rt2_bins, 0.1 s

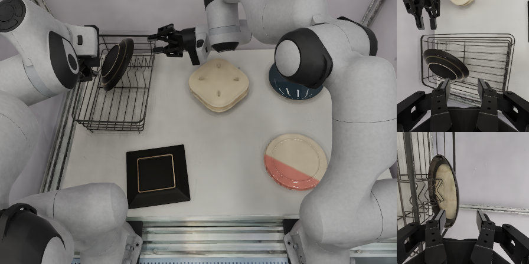R 630 185 199, 4 98 -17, 1 17 98, 48. L 423 323 336, 44 -7 -89, -90 -1 -44, 42. Camera -154 5 973, 48 3 -87, -1 -100 -4

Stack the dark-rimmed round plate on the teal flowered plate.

0 128 128 128 128 128 128 112 128 128 128 128 128 128 130
